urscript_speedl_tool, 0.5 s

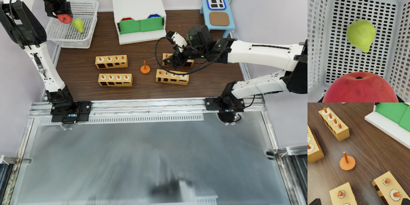R 79 575 492, -67 60 43, 54 0 84, 88. L -495 579 765, -4 94 33, 99 0 12, 69. Camera 746, 0 92 39, 100 0 0

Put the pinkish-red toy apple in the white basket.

speedl(in_tool([0.000, 0.000, 0.000, 0.00, 0.00, 0.00]), a=5) # right
rq_move(0) # right
speedl(in_tool([-0.040, 0.003, 0.109, 0.00, 0.00, 0.00]), a=5) # left
rq_move(173) # left
